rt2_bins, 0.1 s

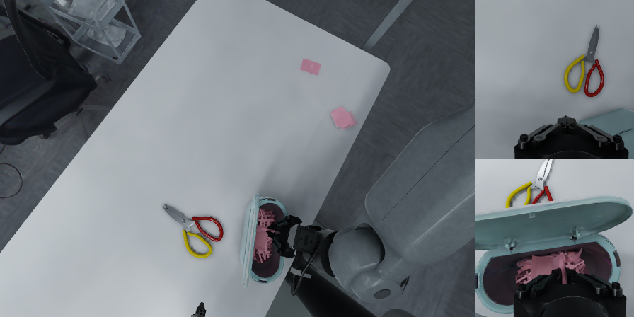R 328 -60 99, 30 16 -94, 39 -92 -3, 8. L 357 163 178, 15 -23 -96, 31 -91 27, 0. Camera 436 -37 762, 12 -18 -98, -77 -63 2

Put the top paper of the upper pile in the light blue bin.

0 128 127 127 128 128 128 255 128 128 128 128 128 128 255
